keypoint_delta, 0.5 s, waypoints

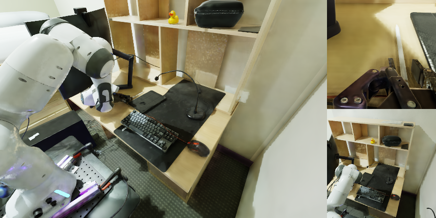R -276 608 868, 62 43 65, 72 0 -69, 33. Camera 625, -1 64 76, 100 2 0

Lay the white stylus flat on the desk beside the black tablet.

R471383465461502539541501462
